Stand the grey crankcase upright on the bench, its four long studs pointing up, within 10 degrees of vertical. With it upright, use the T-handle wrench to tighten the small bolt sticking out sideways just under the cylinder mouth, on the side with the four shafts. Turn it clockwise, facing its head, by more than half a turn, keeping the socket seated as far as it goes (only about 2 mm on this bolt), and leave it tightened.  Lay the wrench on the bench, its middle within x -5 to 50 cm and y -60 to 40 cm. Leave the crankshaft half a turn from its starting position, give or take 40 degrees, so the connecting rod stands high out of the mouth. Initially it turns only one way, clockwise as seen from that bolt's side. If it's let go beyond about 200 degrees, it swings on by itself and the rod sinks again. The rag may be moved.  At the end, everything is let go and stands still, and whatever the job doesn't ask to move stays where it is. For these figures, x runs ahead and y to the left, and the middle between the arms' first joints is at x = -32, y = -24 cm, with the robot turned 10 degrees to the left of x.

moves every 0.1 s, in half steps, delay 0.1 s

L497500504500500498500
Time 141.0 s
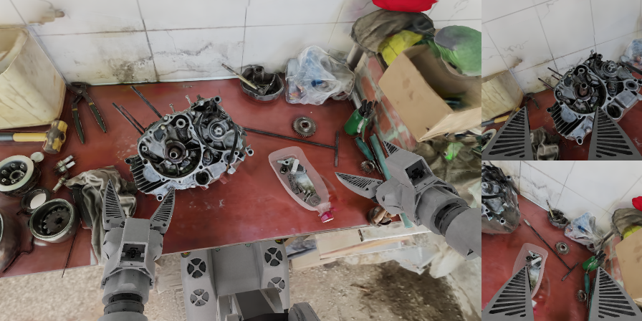C562 R583643329485565574579463548118e660607230 L459649309486536592596528503119e439597153

L497498508499500494500
L490498523497500483500
L484494534496500475500
L478486545497500469500
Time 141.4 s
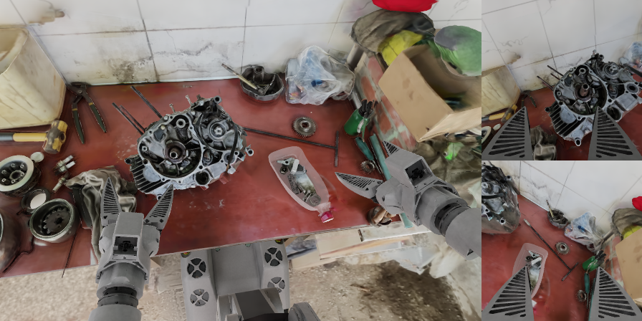C562 R583643329485565574579463548118e660607230 L457650312490539591598518503119e440601155

L475486551495500467500
L471484554496500465500
L472482556498500465500
L471484562498500465500e463556575
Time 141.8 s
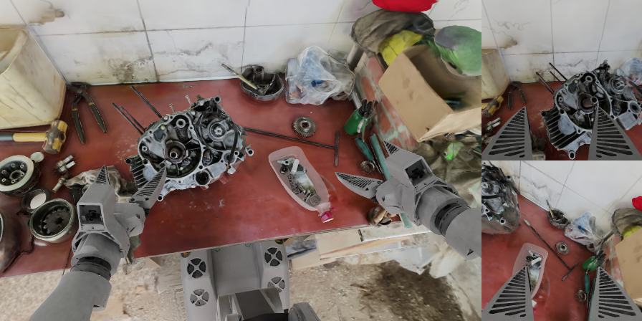C562 R583643329485565574579463548118e660607230 L452648322502545590600492502119e440614163

L469486566496500463500e450540583
L463492575495500459500
L460498585493498454500
L458510596494498452500
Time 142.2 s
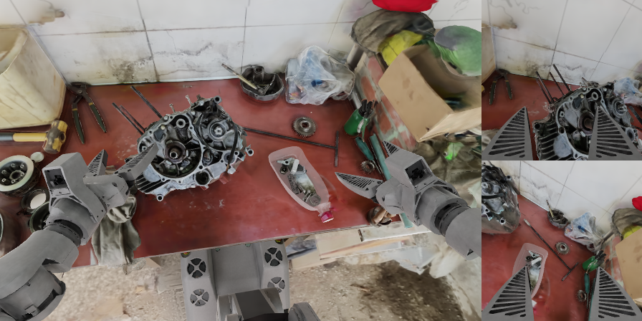C562 R583643329485565574579463548118e660607230 L447649335516546587592462504119e431622180

L456518604494500452500
L458524609494500450500
L458524609494500452500
L462518595497500459500
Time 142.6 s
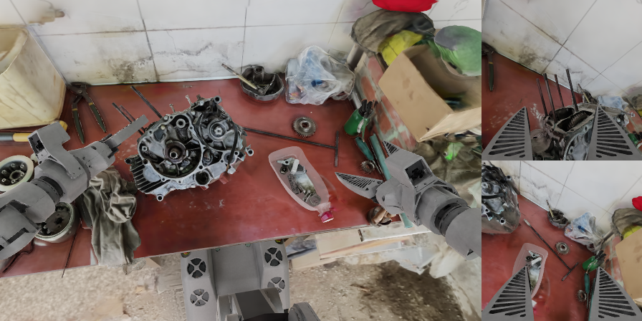C562 R583643329485565574579463548118e660607230 L440657355532543584573432507119e422623201

L464510583498498465500
L477502555498500477500
L487492532500500488500
L498490514
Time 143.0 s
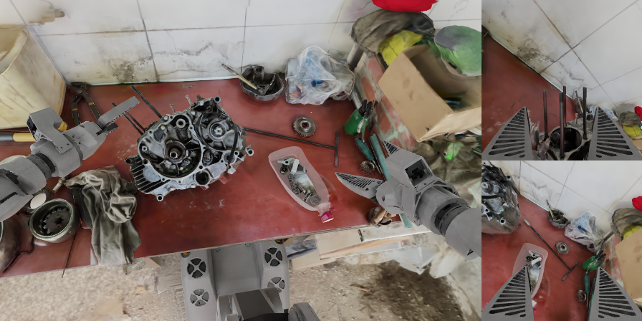C562 R583643329485565574579463548118e660607230 L435659367538539584560421509119e419622215

L503494505
L506496501
L506498499
L504498499
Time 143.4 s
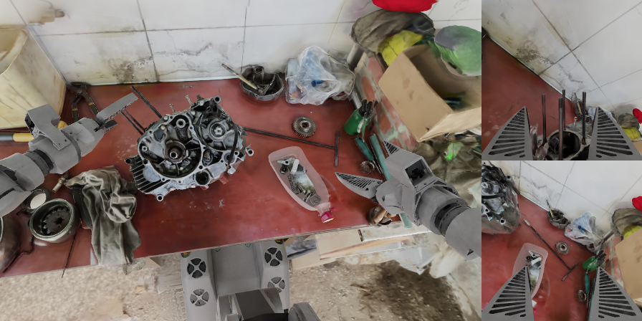C562 R583643329485565574579463548118e660607230 L435659367539539584560420509119e418622216

L504500499
hold
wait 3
L509504508
L518510515
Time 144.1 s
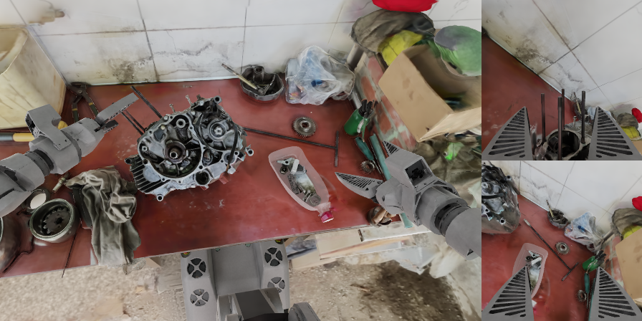C562 R583643329485565574579463548118e660607230 L437659367540538583559420508119e419622217

L523518530
L526524541
L521520544
L513516543
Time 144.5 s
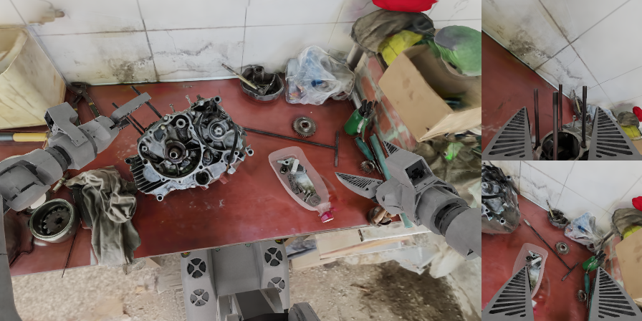C562 R583643329485565574579463548118e660607230 L444663373541538583559420508119e420625221

L503512533
L500506526
L495502515502498502460
L495498507502498502460
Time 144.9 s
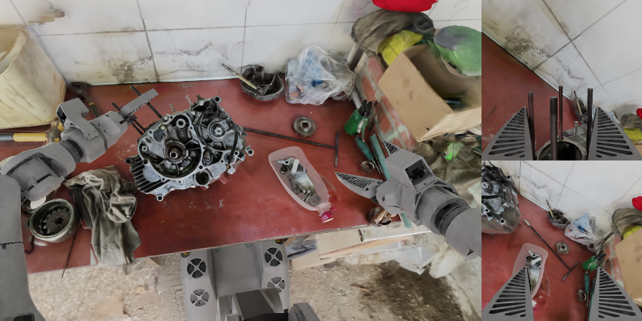C562 R583643329485565574579463548118e660607230 L445666378540539583559420509116e421626225

L495496505502498500460
L495496505502500500460
L495496505502500500460
L495488505
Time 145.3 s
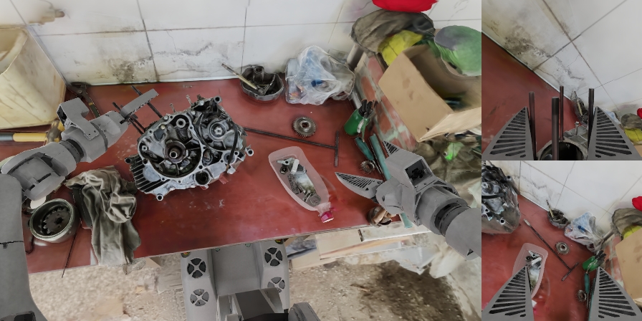C562 R583643329485565574579463548118e660607230 L445666378540539583559420508116e421626226

L495482503
L491476507
L488470510
L479470519
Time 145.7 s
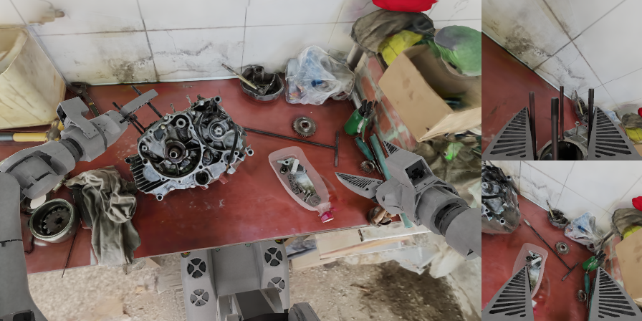C562 R583643329485565574579463548118e660607230 L445666377541540582560421509115e421625227

L469470527
L458468536506496501490
L446470542506494501490
L440470545506494501490
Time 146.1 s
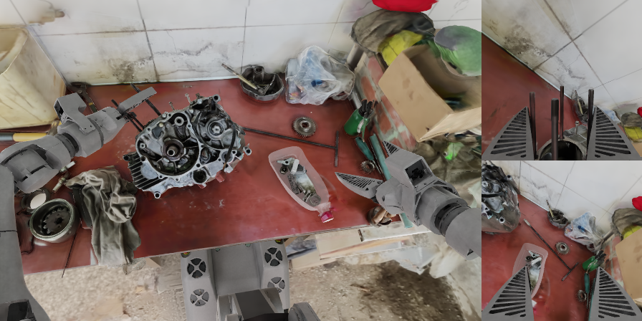C562 R583643329485565574579463548118e660607230 L442665381542540581559420509113e420622232

L438472544506494501490
L440472543506494503490
L443474541506494503490
L443474541506494501490
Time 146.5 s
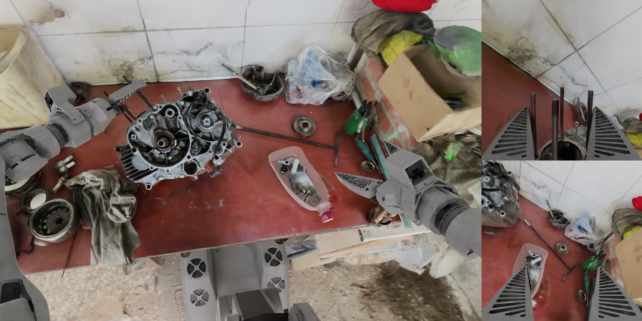C562 R583643329485565574579463548118e660607230 L435665386542540582559420509110e418617239

L443476541506494501490
L441474541506496503490
L439474541506496503490
L436474542504494503490
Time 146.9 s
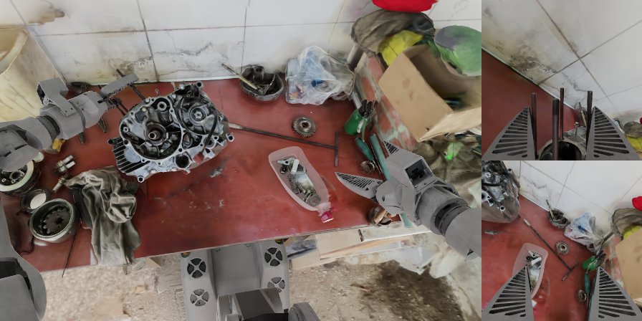C562 R583643329485565574579463548118e660607230 L429665391543539581559419508108e417611247

L436474542506492503490
L443476539506494503490
L449480536506496503490
L456488531505494505490
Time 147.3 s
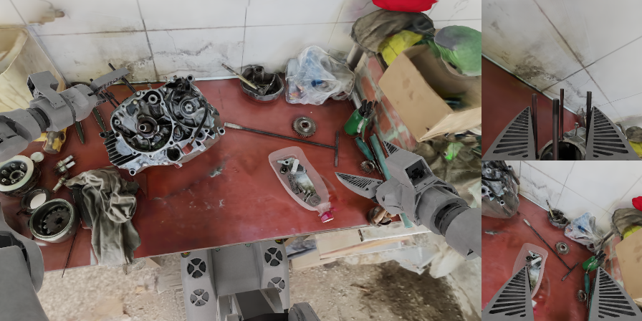C562 R583643329485565574579463548118e660607230 L423665396543539581558419509105e418604256

L459492528505494505490
L468492519505496505516
L476492512503496505516
L478492509503496505515
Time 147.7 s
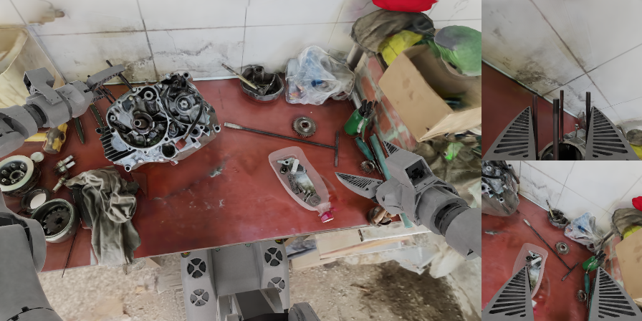C562 R583643329485565574579463548118e660607230 L419663399541537583559419507117e419600261

L490504500
L492504501
L492506501
L494506501
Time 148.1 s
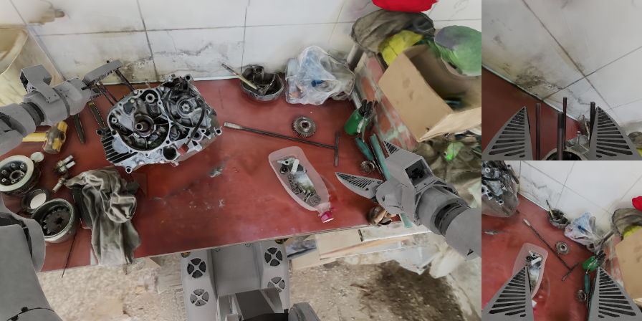C562 R583643329485565574579463548118e660607230 L418663400540538583559420508120e419600261

L494504499
L494504499
L494504499
L494506499
L496504499
L496504499
L496506499
L496506499
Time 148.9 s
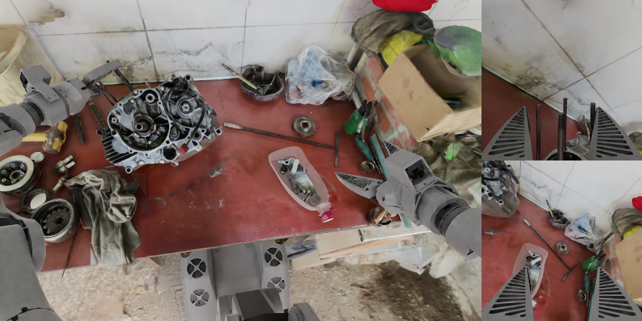C562 R583643329485565574579463548118e660607230 L418663400540537584559420508120e419600261

L500506500
L504506501500502502500
L514506502498508502500
L522506504498510502500
L515500507500506502500e515472535
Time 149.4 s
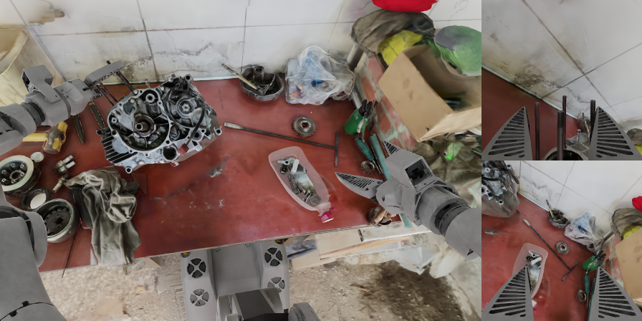C562 R583643329485565574579463548118e660607230 L420664400543538582560420506120e420597265

L513498504500506500500
L500494502500502500460
L497492506500500502460e502500502
L497496504500500502460e497508493
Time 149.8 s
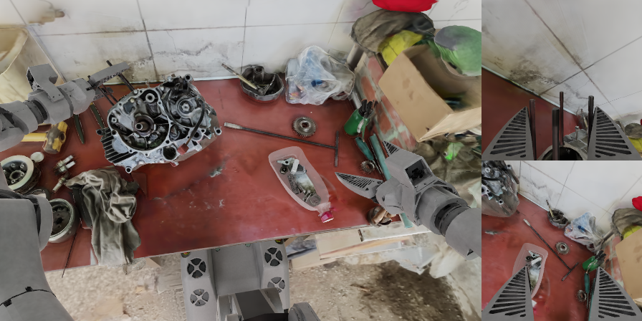C562 R583643329485565574579463548118e660607230 L422664400546539580560420505115e422592270

L499498504502500500460
L501498504502500500460
L506488499505500505490
L509484495505500507490
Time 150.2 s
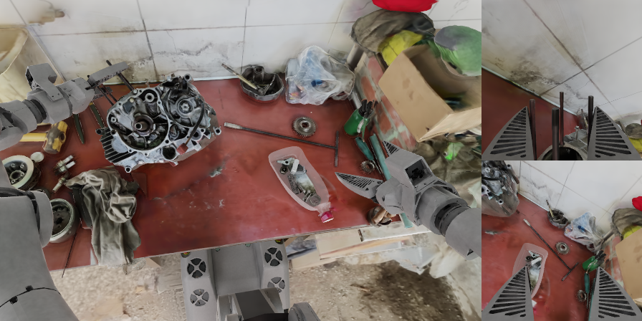C562 R583643329485565574579463548118e660607230 L422664401544539581562421505113e421596265

L521474483509502508460
L533456471516502515460
L531462475514502512460
L538454468518502515490
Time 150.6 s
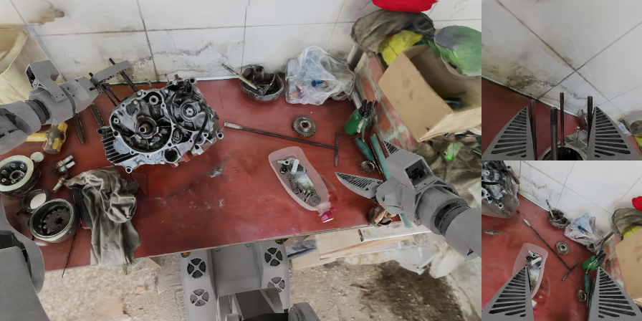C562 R583643329485565574579463548118e660607230 L426658397541537583568427499112e417609249

L542446452525500518490
L547440437534502518490
L538448427534502514490e500534376
L533454422535502512490e505526383
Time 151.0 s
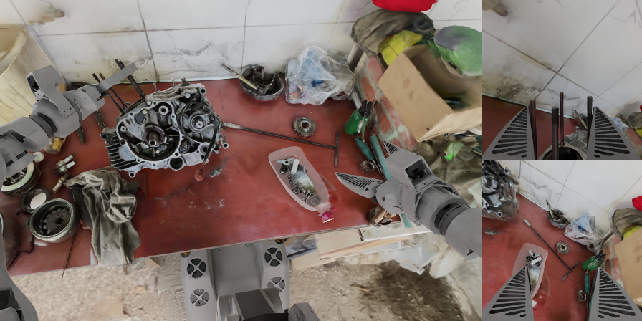C562 R583643329485565574579463548118e660607230 L432647386537525590577438485111e417618228

L535456421535500512490
L541454422534500514490
L551452423534502518490
L563452425531502521490
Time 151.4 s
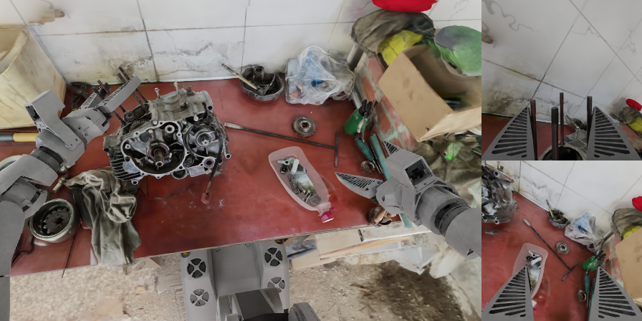C562 R583643329485565574579463548118e660607230 L439639372535508593583452472110e420623208

L567458428529502521490
L566464430527502521490
L570468434525504522490
L573472437523506522490
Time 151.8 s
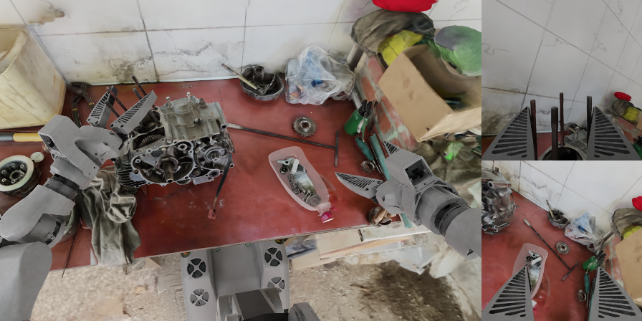C562 R583643329485565574579463548118e660607230 L452632359536496593589472464110e426625194

L574476445519506521490
L573476453517504521490
L559482471509502518490
L547488487504502513490
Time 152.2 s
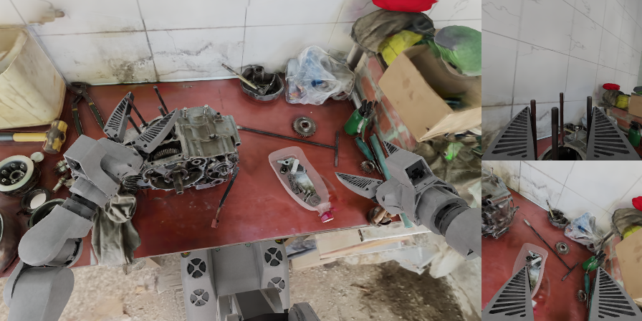C562 R583643329485565574579463548118e660607230 L465629350540493591591491460110e429625187

L523490498501500506514
L516490499502502502511
L513490496502502500511
L507494497
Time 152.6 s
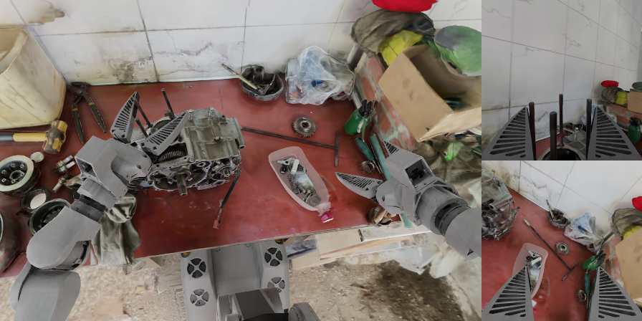C562 R583643329485565574579463548118e660607230 L468628350540494592591493460118e429625186

L504496499
L504498499
L504498499
L504498499
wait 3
L500500490
L495500481
L486504461
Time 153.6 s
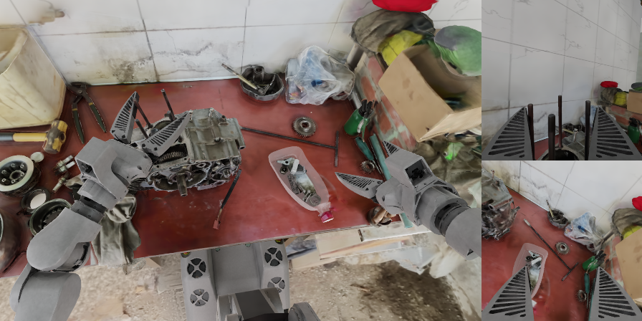C562 R583643329485565574579463548118e660607230 L468627348540493591591494460120e430624184

L476508447500496500500
L474512437498490500500
L475514431496486499500
L481514442496480497500
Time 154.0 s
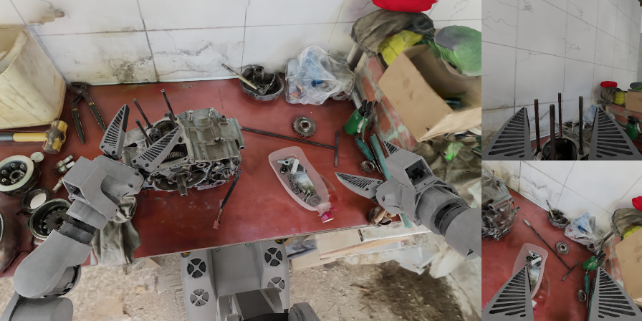C562 R583643329485565574579463548118e660607230 L463627337535493593593494464120e435621173

L487514453496474497500
L499510469496468497500
L505508481496464497500
L508504491496464497500
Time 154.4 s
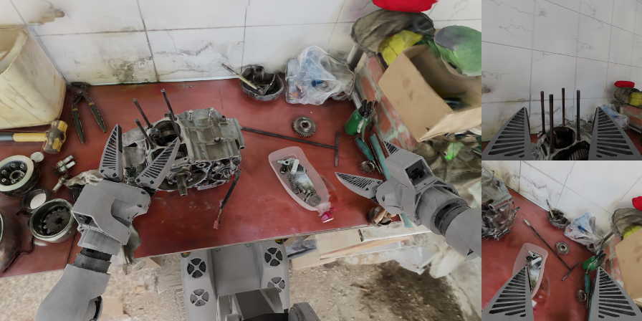C562 R583643329485565574579463548118e660607230 L463629331515494599599493485120e445620163

L507506497494462497500
L506506501494462497500
L506502503496464497500
L502500512498464500500
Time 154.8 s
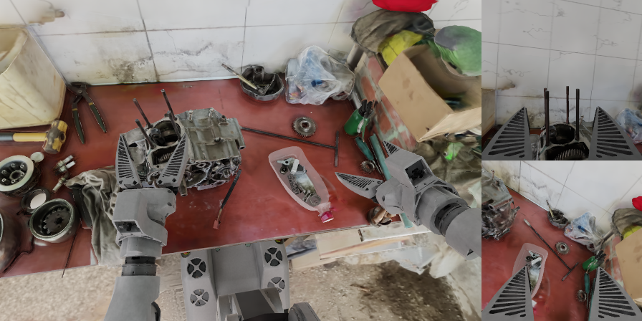C562 R583643329485565574579463548118e660607230 L466630330489498599599491511120e456627163

L501500518498464500500
L496498526498468500500
L491500529498474500500
L491502527498482500500
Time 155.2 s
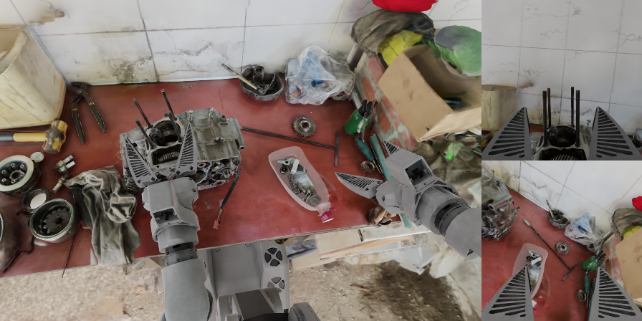C562 R583643329485565574579463548118e660607230 L467630334467499595594491532120e466638171

L492504521498490500500
L494504511
L497504506
L498506502
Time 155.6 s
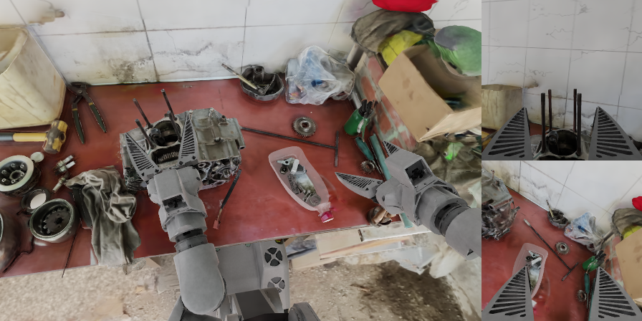C562 R583643329485565574579463548118e660607230 L466629337464499593593491536120e470643176

L498506502
L498506500
L498506500
L498506500
L500504500
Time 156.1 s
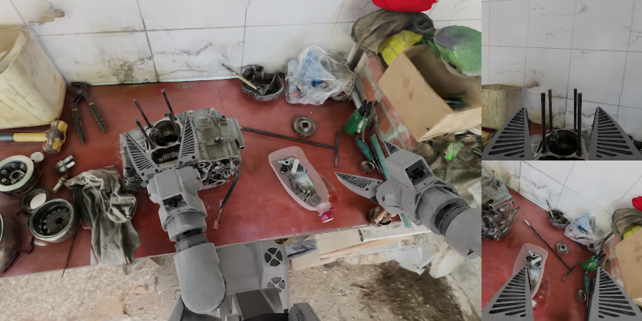C562 R583643329485565574579463548118e660607230 L466630337463500593593491536120e470643177

hold
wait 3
R499504508498498500500 L499500506
R500508514496496497500 L498500510
R501516533493492495488 L499498520
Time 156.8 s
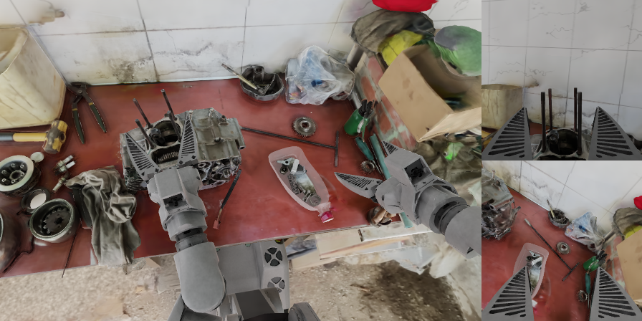C562 R583644330485566573579464550118e660605233 L466630338463500593593492537120e470644178

R499522544489488494488e512450551 L498496526
R497528564485482491480e510438573 L497494530
R495544568477478490486 L499496532
R499538565480480489483 L500498526500504498500
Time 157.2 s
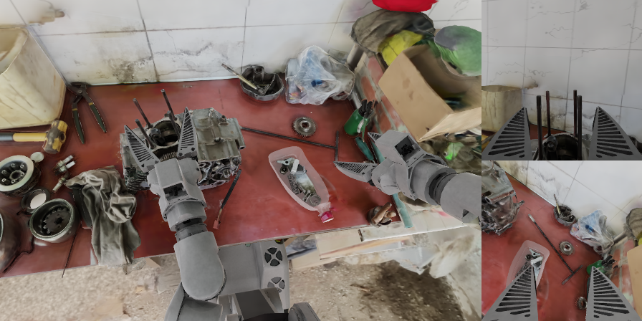C562 R582651341479575563571467563091e661597244 L465629343463500593593492537120e471646182

R500524563486484490491 L501498518
R498520548489488492489 L503500509500502498460
R499516540491490494494 L503500505500502498460
R499500544495492495492 L509500506500502498460
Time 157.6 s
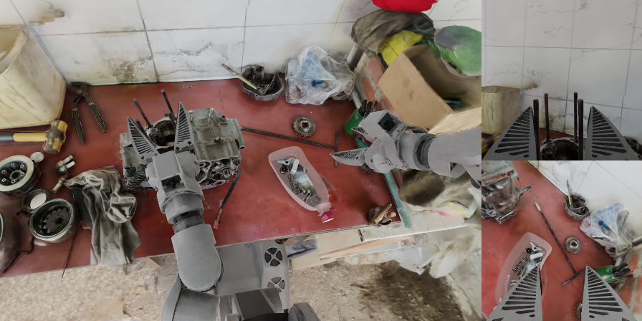C562 R582660348478583551563472573075e659592257 L463629344462500593592492537092e471647185

R498482561501492496495 L519500507500504500460
R497476568501490496492e485512566 L525496510498504502460
R496476570501488496495e483506568 L530494515497504504460
R494476572499488496492e476520571 L533492520495508505490
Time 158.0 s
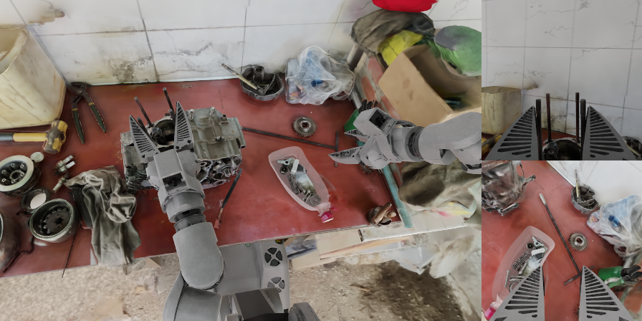C562 R582665352478586545558474577065e657595265 L465628345462500592592494538092e470648187

R492476572498488498494e470526570 L535490524495512505490
R488482571496486497491e466524569 L530492527497522504490
R485484564496488497495 L525494531500532502490
R489502555492486497490 L522494528502536500490
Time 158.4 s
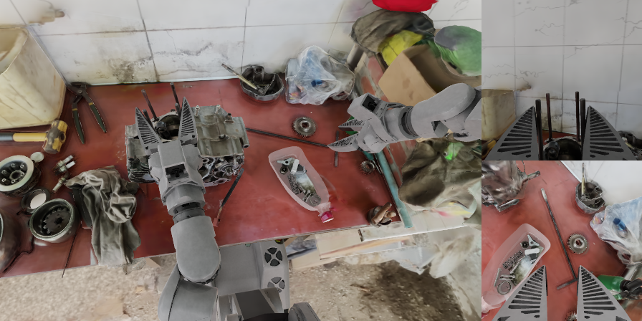C562 R582667361478590537550477584054e652600276 L467628350473502596596498528092e466648189

R488514551488484496493 L522494526502538500490
R485520556487482494490 L526492527502538500490
R482530558485480493494 L528490527502538498490
R480538558485476493492 L530488525502538498490
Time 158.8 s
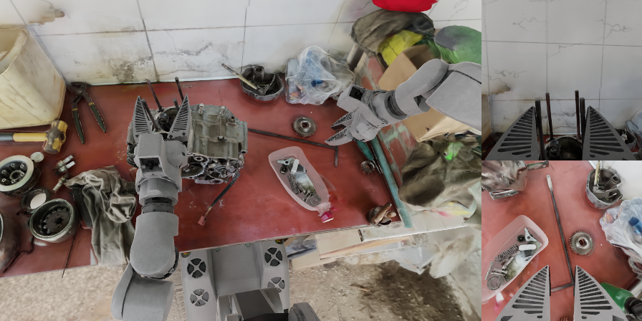C562 R582678368479595522538487592040e644601287 L467629356495503600600498505092e456645188

R481544554483476493495 L532486526502538498490
R483546544485480495494 L528488527503540496490
R484544538487482496500 L520490528503540494490
R488540526490486496500 L503496529502536488490
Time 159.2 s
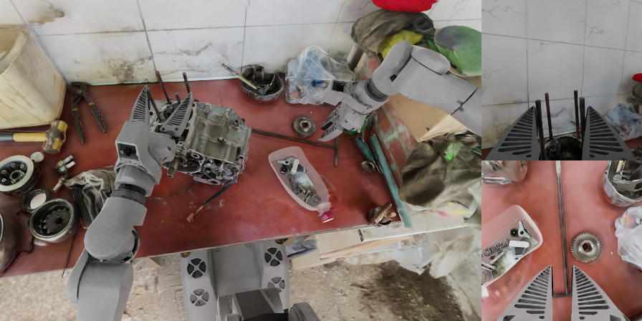C562 R580689375482598507523498597033e634602297 L470629361521502598598496480090e446642194

R489530520494490497500e465490531 L487502532499534484490
R494520509e483484517 L479504529496534485490
R493498515 L476504522495532491490
R494496509 L489504516497532495490
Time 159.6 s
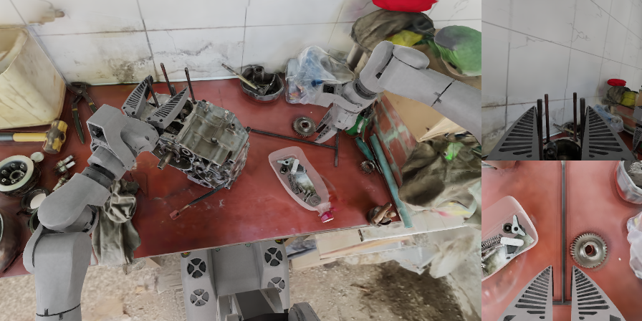C562 R579693378483599504519500598033e629601301 L468629366544500590589487456088e436639204

L500502512498532498490
L504502511500532500490
Re501484504 L507502509500534500490
Re503480507 L505502509500534500490
